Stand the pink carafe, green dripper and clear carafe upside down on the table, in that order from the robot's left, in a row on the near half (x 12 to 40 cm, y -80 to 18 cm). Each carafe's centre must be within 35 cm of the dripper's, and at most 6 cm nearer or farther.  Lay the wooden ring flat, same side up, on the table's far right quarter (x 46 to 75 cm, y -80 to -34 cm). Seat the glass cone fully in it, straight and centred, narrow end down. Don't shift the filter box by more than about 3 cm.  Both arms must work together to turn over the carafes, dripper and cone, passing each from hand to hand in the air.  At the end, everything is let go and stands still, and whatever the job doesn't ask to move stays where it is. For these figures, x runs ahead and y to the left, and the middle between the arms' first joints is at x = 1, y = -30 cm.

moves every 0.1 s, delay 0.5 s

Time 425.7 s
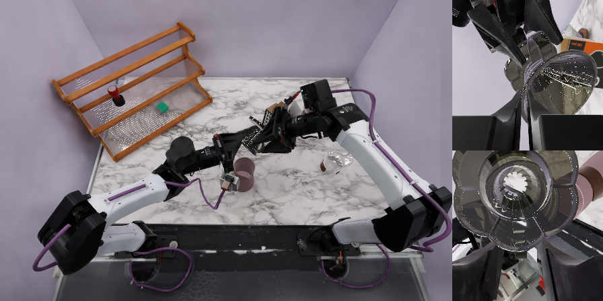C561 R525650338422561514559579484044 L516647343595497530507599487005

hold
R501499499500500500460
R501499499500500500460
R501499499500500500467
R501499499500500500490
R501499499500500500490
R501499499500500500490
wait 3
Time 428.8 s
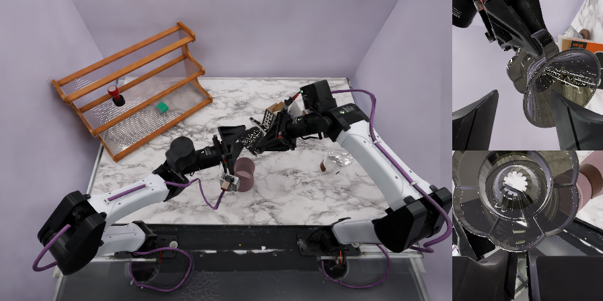C561 R526650338423562514560578484011 L516646343595496529508599488064

R535536495516497480490 L496536499469499505500
R533537497517496480490 L498535500467498505500
R531538500518496480490 L498528501468497504500
R530537504519497481490 L498520501469496502500
R527537507520497481490 L499517502469496502500
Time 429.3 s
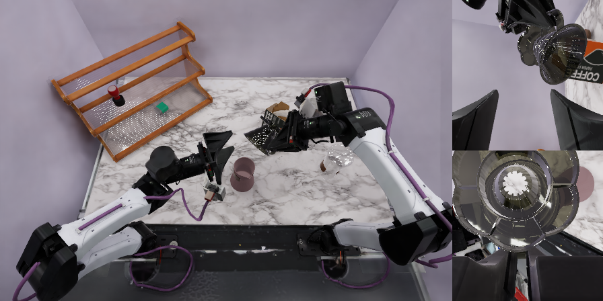C561 R535651337429566525568573500011 L507643335595495530510598485064

R526537509521497481490 L499519502469496502500
R523536510522498480490 L499521502468496502500
R521537511522498480490 L499522502468496503500
R517537511521498480490 L499521500468496502500
R515536513521498480490 L500519499468497502500
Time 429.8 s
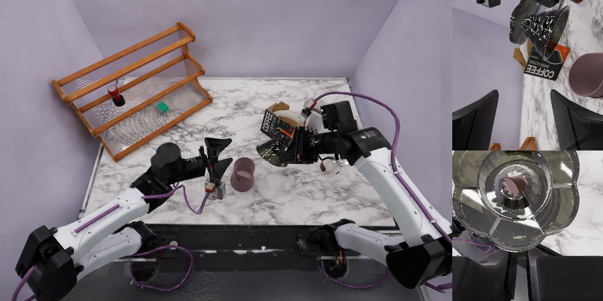C561 R546664333442574535581557516011 L507653334595511530505588453064

R512536513521499480490 L500519498468497502500
R510536513521499480490 L500519497468498502500
R507534514520500482490 L501518496469498501500
R505531515519502484490 L501518495469499501500
R504519517516503489490 L500512495477499500500
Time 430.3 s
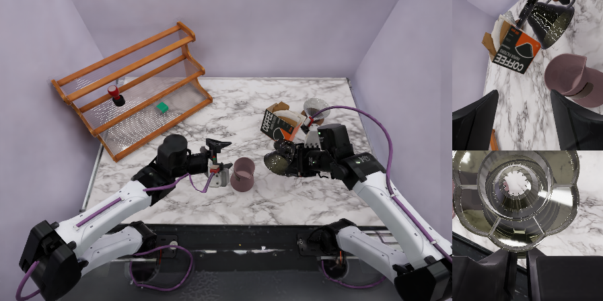C561 R553679332456576548589534529011 L507660335593523529506567426064

R503515517514504492490 L501510495478499500500
R503511517512504494490 L501508495480499500500
R502514514510503495490 L502507496480500500500
R502516510507503495490 L501507497481500500500
R502514509505503496490 L500506496483500500500
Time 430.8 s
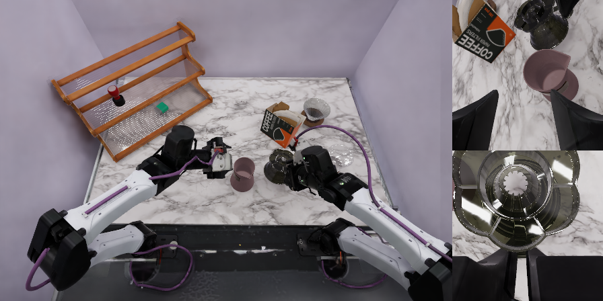C561 R555695330467575558592510539011 L507667335591535522508539408064

R502511509505503497490 L500505496485500499500
R502510508504502498490 L501503496487500499500
R502509507504502498490 L501502497489500499500
R502510506503502498490 L501501497490500499500
R502511506503502498490 L501501498490501499500
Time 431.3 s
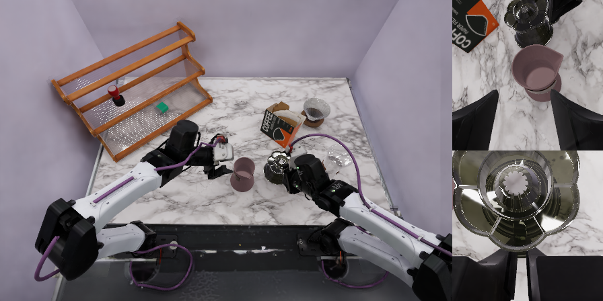C561 R555700332472571564592502538011 L507671335590540516509519402064

R502509506503502498490 L501500498492501499500
R503506505502502498490 L501499499494501499500
R503503505502502498490 L501498498496501499500
R504504504502502497490 L501496498497501498500
R503504504502502497490 L501496498497501498500
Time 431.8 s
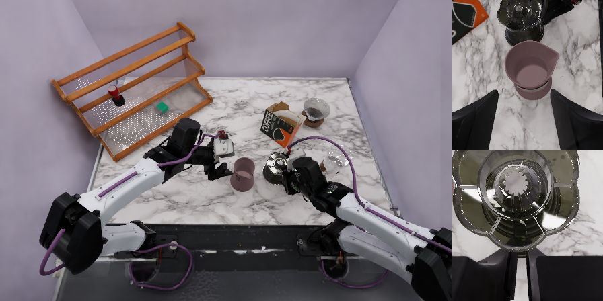C561 R555703333472570566592501538011 L507673334590542512510507401064

R503504504502502497490 L501496499497501498500
R503503503502502498490 L501496499
R503503501 L501497500
R503502500
R502501499
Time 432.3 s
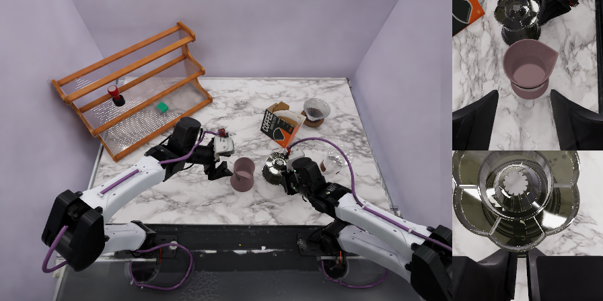C561 R555704334472570566593501538011 L507674334590543511511503401064

R501501499
R501501498
R501501498
R501501498
R501501498
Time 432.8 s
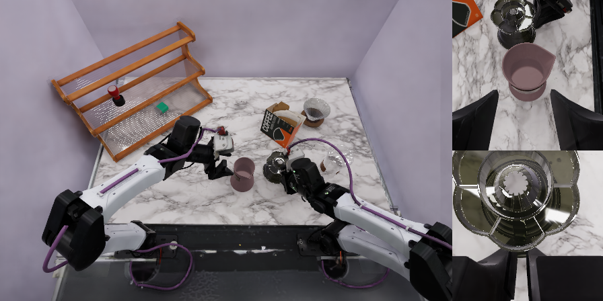C561 R555705335474568568593499536011 L507673334590542509510500400064

R500501498
R501501498
R501501498
R501501498
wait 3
R500501499499500500530 L503505501501500501525
R500501499499499500530 L507510501501500501525
R500501499499499500527 L516522502501500500519
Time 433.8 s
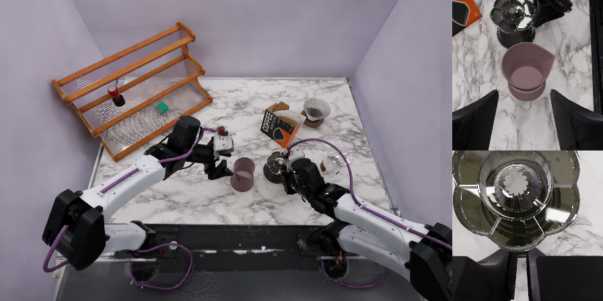C561 R556705335474568568593499536011 L507673334590542509510500400064

L524531503
L521527501
R500495497 L521532500
R501491494 L520528503502497499500
R502490494 L519525503503498499500
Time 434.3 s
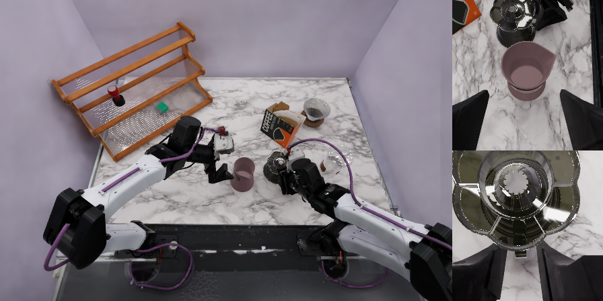C561 R556705334475569568593498536039 L508674334590542509510499400088

R503485491 L514523501
R502483490 L509515500
R502480489 L507509500502498499500
R501478491 L505510498
R501478495 L504512496
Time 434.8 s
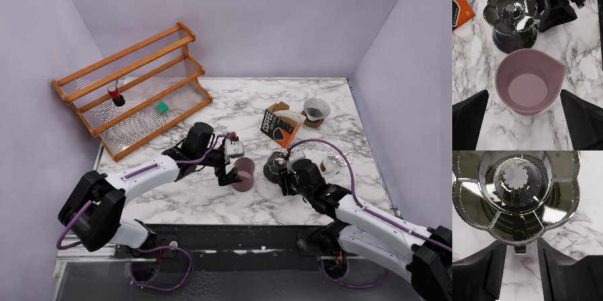C561 R556705333474569568593498537040 L516684335590542507509499400089

R501482497500503501500 L502512496
R502484499500504500500 L501510495
R501483499501504501500 L500510495
R500481500502503501500 L499510495
R500479500503503502500 L499510495
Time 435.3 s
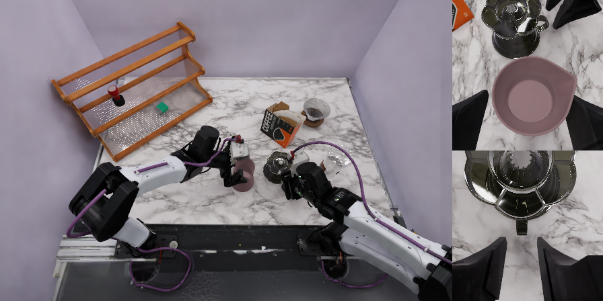C561 R558701328473570567592498539040 L519687337591542509509500400089

R500480502503503502500 L499510494
R499483503503503502500 L499509495
R499486505502503502500 L499505498
R498487506502503502500
R497486506503503502500
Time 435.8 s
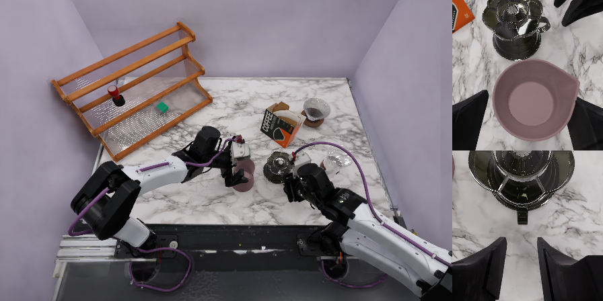C561 R559699326474571565592498539040 L520688337591541509510501400089

R497486507503503503500
R497487507503503502500
R499493504502502501500
R500497502
hold
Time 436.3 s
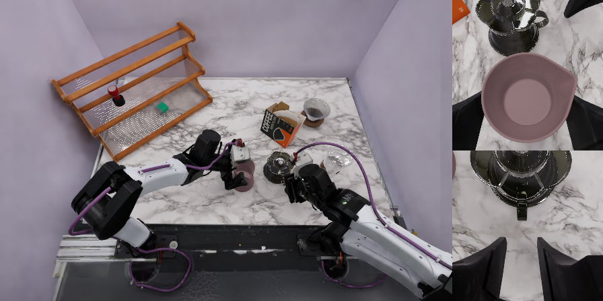C561 R559698325474571565592498539040 L520690335590542509510500401089

hold
hold
R499498500498500501540 L500500499500500500460
R499494500497500502540 L500500499500500500460
R498489500495500504539 L500500499500500500460
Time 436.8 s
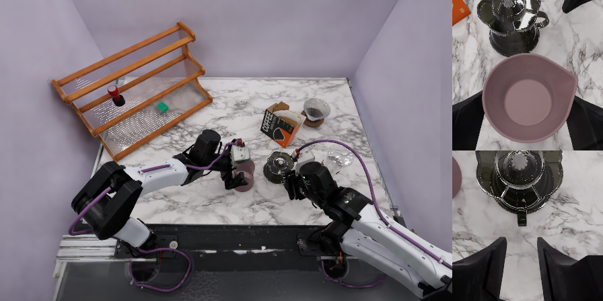C561 R559694327474569568593498536040 L520690336590542510510500401089

R496486499493499505512 L500500500500500500460
R496483498489499507508 L500500500500500500460
R495481496486499508500 L500500500500500500460
R494478495484499509500 L500494499
R492477493483498510500 L500489500
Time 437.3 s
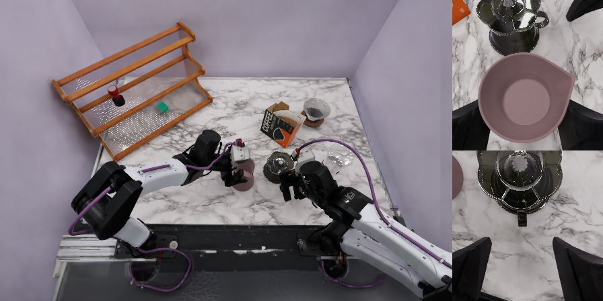C561 R558693327474568568593499536079 L520690335590542510510500401068

R490477491482497511500 L499477499502500500490
R490477490481497512500 L499464499504501500490
R489478489480497512500 L498458499511502499490
R488476489480497513500 L499452502518504496490
R486476489480497513500 L500452503527506494490
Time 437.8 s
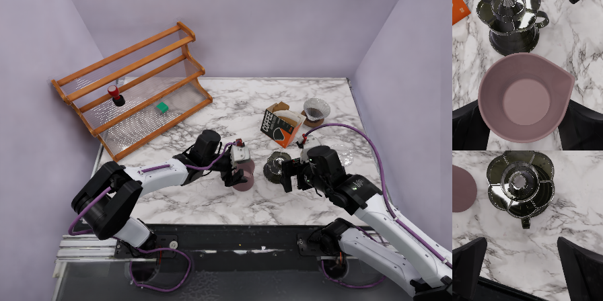C561 R558683329471572563594509532089 L520690335590542510510500401068

R485476489480497513500 L500456504532507493490
R484476489480497513500 L499461503534507493490
R484475490479497513500 L497467502535507494490
R483475491479498514500 L498466503536507493490
R482475491479498514500 L499462505538508492490
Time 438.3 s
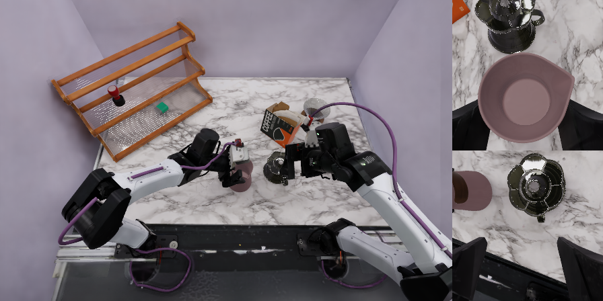C561 R555672331463578550593526528089 L517685333589544510510504401068

R480477491479498514500 L500458506539508491490
R479476491479498514500 L500457506540508491490
R478477492479499515500 L500457505540508490490
R477477493479499515500 L499456504540508490490
R475478494479500515500 L499456503540508490490
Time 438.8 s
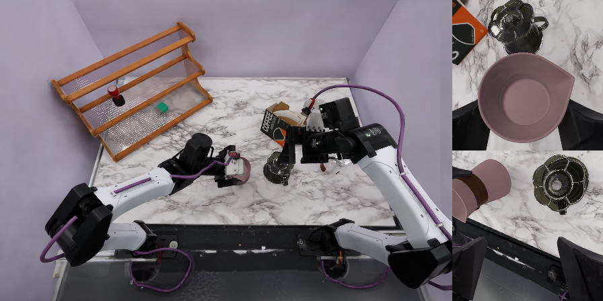C561 R550660333453581535588541521089 L515680332591539515502532405068

R473478496479500515500 L499454503541508490490
R472481497479500515500 L499453501541509490490
R471482498479500515500 L499453500541509490490
R469485497479499515500 L498453500541509490490
R468486497480498515500 L497453500540508490490
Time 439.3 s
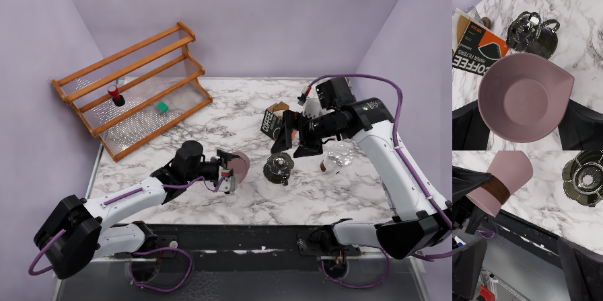C561 R543652335443580521582555512089 L513675332594530518496561421068

R475489495483498513500 L498457501533507491490
R478492495485498512500 L498458500532506491490
R480493495486499512500 L498459500531506491490
R480494496487499511500 L497461499530506492490
R483494497490498510500 L497464499525505492490
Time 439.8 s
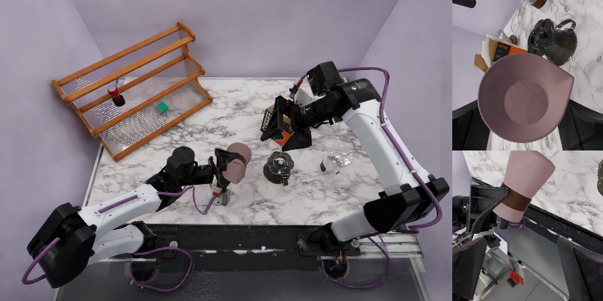C561 R534646339434575508575566498089 L512669331596520518492584446068

R485495499492498510500 L497464498524505492490
R486494499493498510500 L497465497524504492490
R486494499494498510500 L497465498525504493490
R487495499494498509500 L497466498524504493490
R487497499493498509500 L497466499523504493490
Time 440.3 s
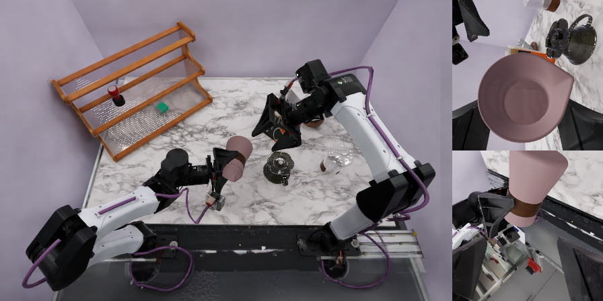C561 R528646340429570499570570487089 L511665331598513515492595468068

R487499499493498509500 L496468498521503493490
R489499498494497508500 L497471498518502494490
R491499496495497507500 L498474498515502494490
R493499495495497506500 L498475499513501495490
R495498494495497505500 L498476500512501495490
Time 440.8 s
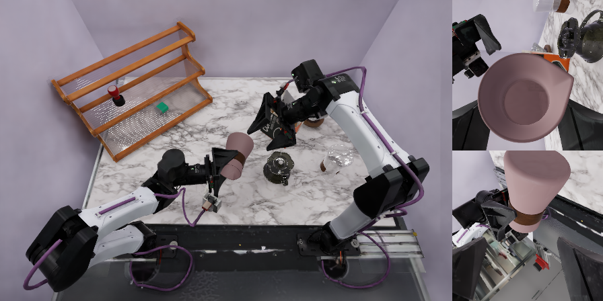C561 R525646341426567496566573483089 L510662330599509513494598483068

R495499494495497505500 L498477500511500495490
R496499494495497505500 L498477501510500495490
R496499494496497505500 L498479501509500495490
R497499495497498503500 L499483501507500496490
R499501496498499502500 L500489501504500498490
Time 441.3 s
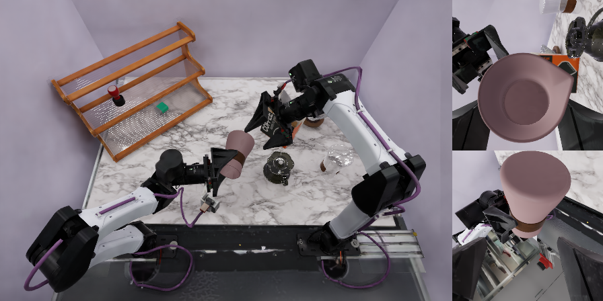C561 R523646342424565495564574481089 L510660330599506511495599491068

R500502497 L501494500
R501503498 L501497501
L501498501
hold
hold
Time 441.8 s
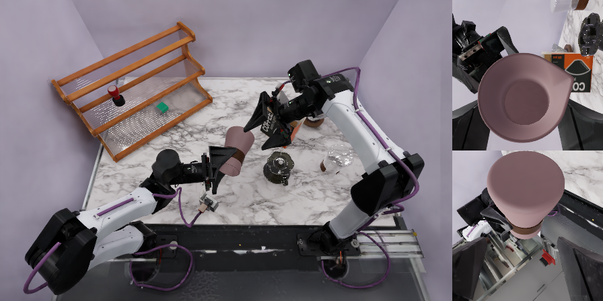C561 R521645341421561492562576480089 L509655330599501511499600499068

hold
hold
hold
L500502501
L500503500
L500502500
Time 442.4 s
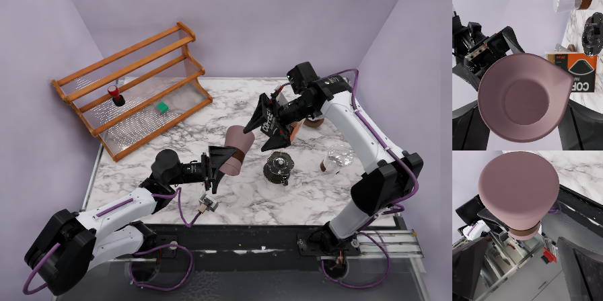C561 R521646341421561491561576479089 L509654330599501511499600501068

hold
hold
hold
hold
hold
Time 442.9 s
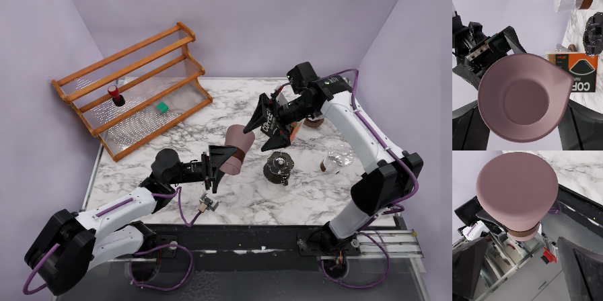C561 R521646341421561491561576479089 L509654330599501511499600500068

hold
hold
hold
hold
R496504501
R492507500
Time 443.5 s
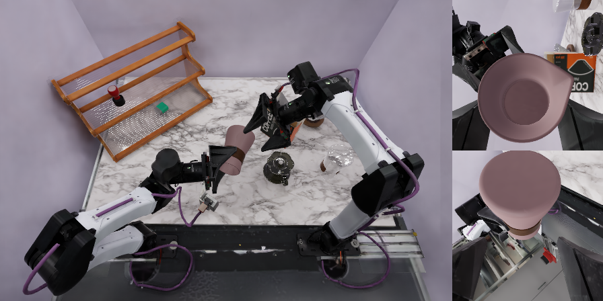C561 R521645340421561491561577480089 L509654330599501511499600500068

R483514498
R476516497
R477514498
R479510501
R482508504
R483508503
R484506502
R486505502
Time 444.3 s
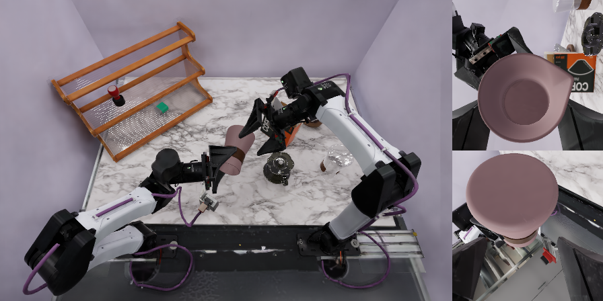C561 R517650339422562489562575479089 L509654330599501511499600500068

R489504502
R490504502
R490505501
R490505501
R491504501
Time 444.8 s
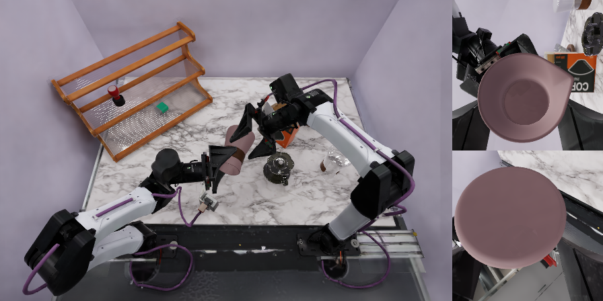C561 R512654338422562490562576479089 L509654330599501511499600500068

R494503501
R495502502
R496502501
R497502501
R497502501
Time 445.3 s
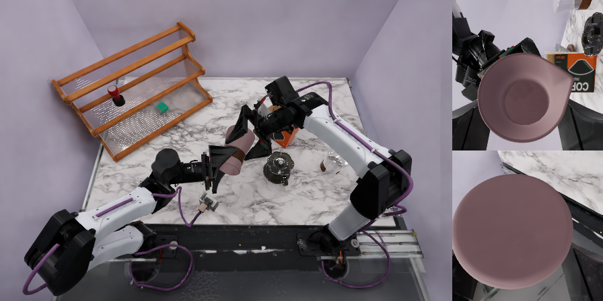C561 R509656338422561491562576480089 L509654330599501511499600500068

R497502500
R498502500
R499502500
R500502501
hold
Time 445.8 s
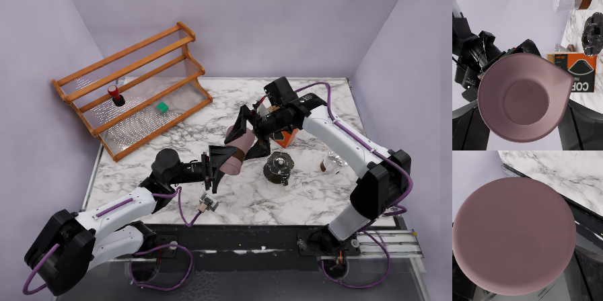C561 R508656338421561491561576480089 L509654330599501511499600500068

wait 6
R500501501499500500460
R500501501499500500460
R500501501499500500460
R500501500499500500460
R500501500499500500460
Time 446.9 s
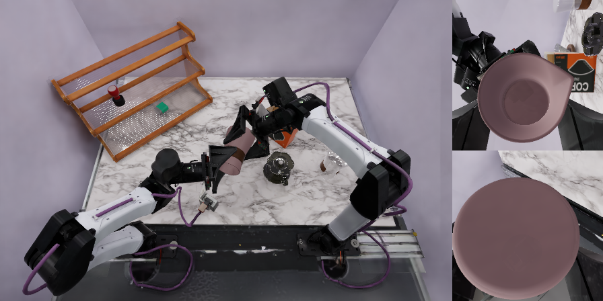C561 R507656338421561492561576480089 L509654330599501511499600500068

hold
hold
hold
hold
hold
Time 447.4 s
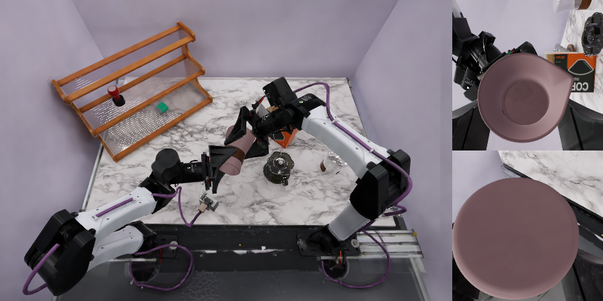C561 R507656338421561491561576480079 L509654330599501511499600500068

L500500500501500500522
L500500500501500500522
L500500500501500500521
R500497499 L500504500
R500496499 L500506500
R500496499 L501506500
R501496499 L500506501
R501496499 L500506501
R501496499 L500506501
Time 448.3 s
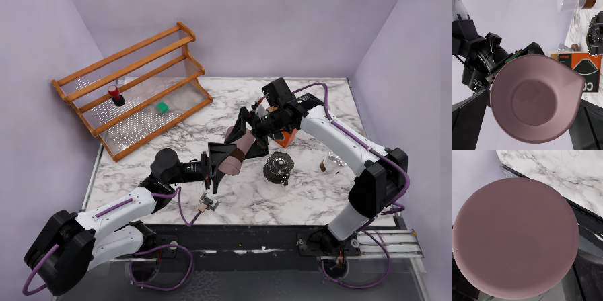C561 R507657338422562491562576479079 L509653330599499511500600502089

R500496499 L496506500
R500496499 L491506499
R500496499 L476506498
R500496499 L463506496
R500498500503499500490 L454507494497499500500
R500500500505499500490 L454509491495500500500
R499503502511499498490 L464516489487499499500
R498506502516498498490 L473522491479497497500
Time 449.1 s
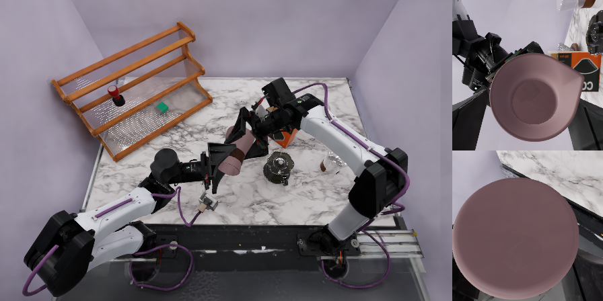C561 R507657338422562491562576479079 L508653330599500511500600502089

R496509503521498497490 L480523493472493494500
R494510504525497497490 L482522497469490492500
R493510508528497496490 L481520503467487491500
R493511511530497496490 L479521509466483490500
R493511513531498496490 L478525513464482490500
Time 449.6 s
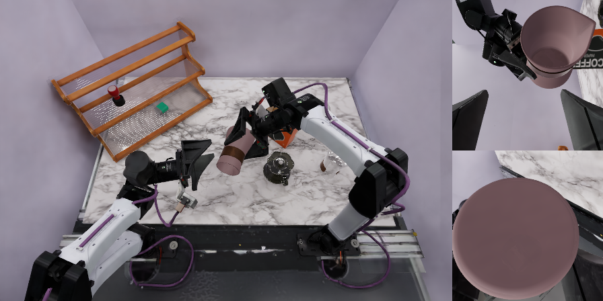C561 R508658339423563492563575480079 L491647330598495518503600508089

R493511514531498496490 L477527514463481489500
R492509515531498496490 L477529515462481489500
R491507517532498497490 L477528516463480489500
R491507518533498497490 L477526516463480489500
R491506518533498497490 L477522515464480489500
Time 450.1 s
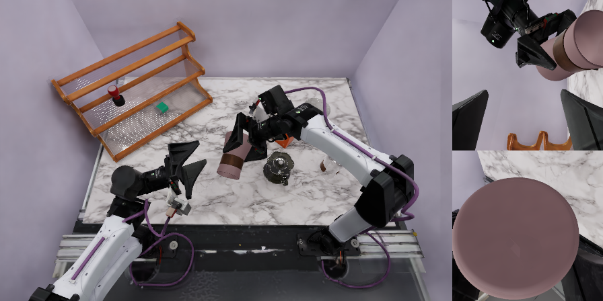C561 R507663337427569504569573499079 L485644327595488529515598490089

R491504519533499497490 L477515512467480488500
R490502520534499498490 L477513511469480488500
R490501521534499498490 L477514510469480487500
R489500521534499499490 L476515510469480488500
R489498522534499499490 L475513509470480487500
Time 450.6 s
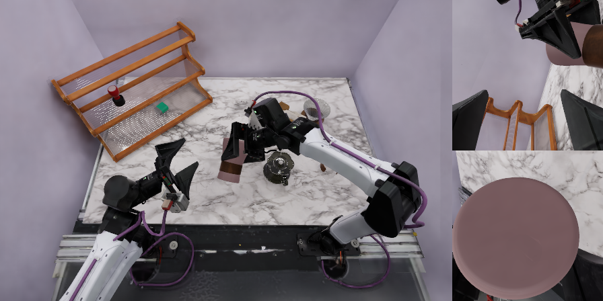C561 R506670337432571520574564521079 L477645328585488551532589468089

R489497522534500499490 L475512508471480487500
R489495522535500500490 L476512507471480487500
R488493522535500500490 L477512507471480487500
R488491522535500501490 L478513507471480487500
R488489523535500501490 L478514507471481487500
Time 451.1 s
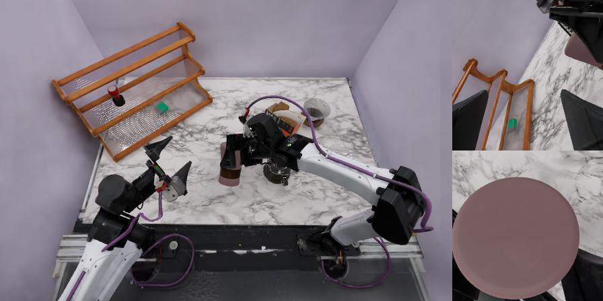C561 R505677338436568536576549542079 L470645330571494570552572453089

R488489523535501501490 L478514506472481487500
R488489522535501501490 L478513505473481487500
R488493521533501501490 L477512505473480487500
R488497520530502501490 L478511504474480487500
R490503519525502502490 L478510503474480487500
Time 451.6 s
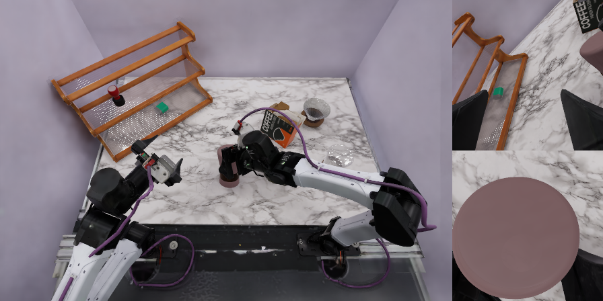C561 R504684339438560551576529558079 L462643332555505584571550450089

R492503517520503503490 L481511502476482488500
R492497515517503505490 L484511501480485490500
R493494513513503506490 L488512500483488491500
R492493511511503507490 L490511500485490492500
R494495509509503506490 L491508500487491493500
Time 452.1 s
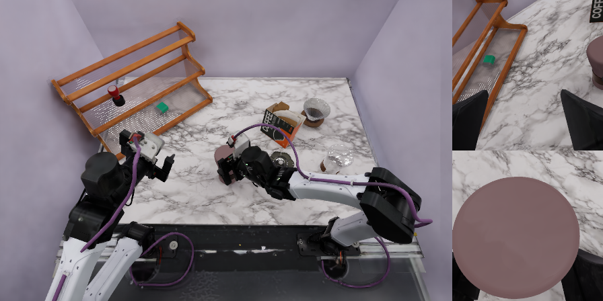C561 R502689342438546563574507567079 L455643333538523590586527456089

R495498508508503505490 L492506501489491493500
R496499507507503505490 L494506501490493494500
R496501506506503504490 L495506501491493494500
R497504505505503503490 L494505501491493494500
R498504504504503502490 L496505501493495495500
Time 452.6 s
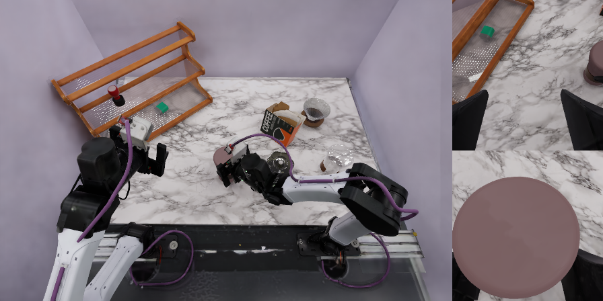C561 R501693344438540567573499568079 L449643333527537589594512467089

R500504504504502501490 L497505501495496496500
R501504503503502501490 L500505501496498497500
R501504503503502501490 L502504501497499497500
R501503503503502501490 L501503502497499497500
R501503503503502500490 L502503502498499497500
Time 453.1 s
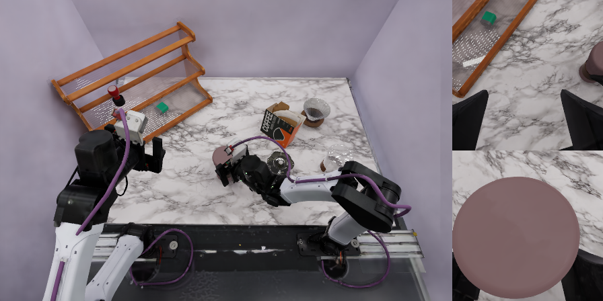C561 R500693345437535569574500568079 L447644334522543587596505473089

R501503502502502500490 L502502502498499497500
R501503501 L501501501
R501503500
R501503500
R501503499
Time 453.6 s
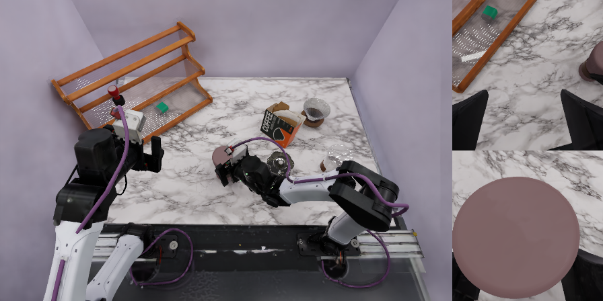C561 R499694345437534570574500567079 L446644333521545587597503475089

R501503499
R501503499
R501502499
R501503499
R501502499
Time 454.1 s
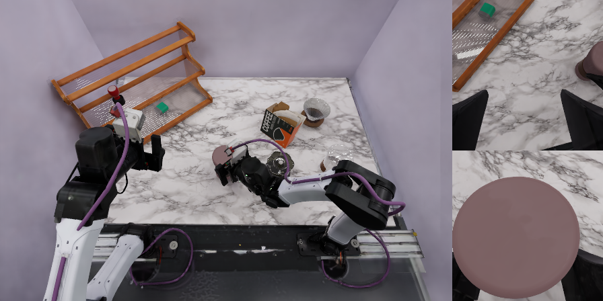C561 R499694346438532571575499566079 L447645334521546586597500476089

R501502499
R501502499500500499514
R501502499500500499511
R501502499500500499511
hold
R499498500
R499498501
R499498501
R499498501
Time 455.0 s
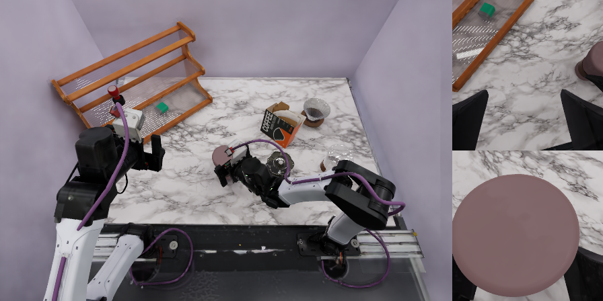C561 R500694346438532571575498566088 L447645334521546586597500476089

R499498501
R500497499
R501497498
R505495494
R509493490
R516487482
R520477477
R524462473501501503500
R526454472501501503500
R524444476
R522442481
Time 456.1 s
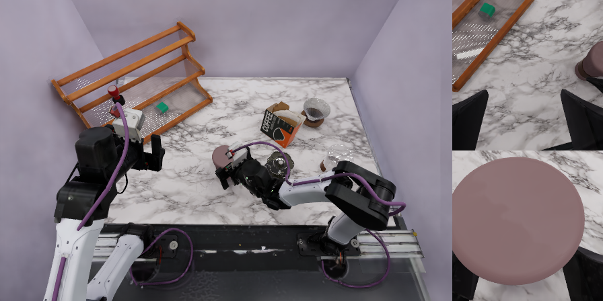C561 R502696344439535571575497566089 L447645334521546586597500476089

R519444485496502497500
R514439489496502497500
R512450491496502497500
R512465492497502497500
R510485495497501497500
